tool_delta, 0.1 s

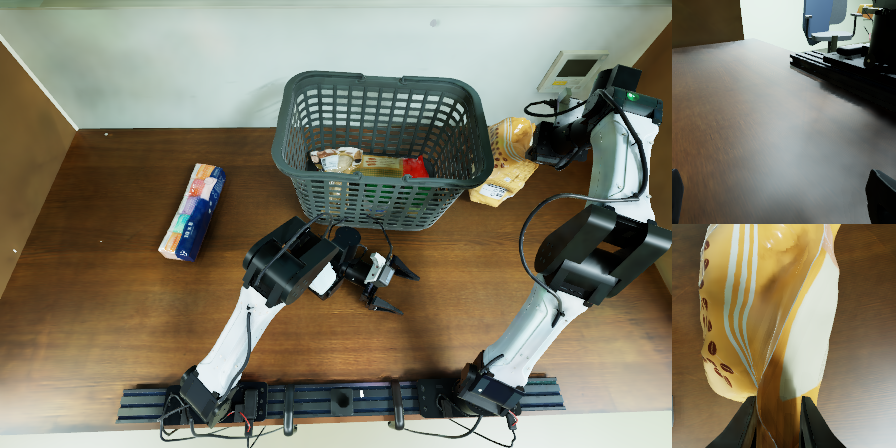R 458 593 505, 0 88 47, 99 7 -13, 23. L 175 763 233, 88 5 -47, -47 -2 -88, 88. Camera 802, 1 88 48, 100 -2 0

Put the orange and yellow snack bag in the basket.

R504497490501503499477 L500500500500500500501
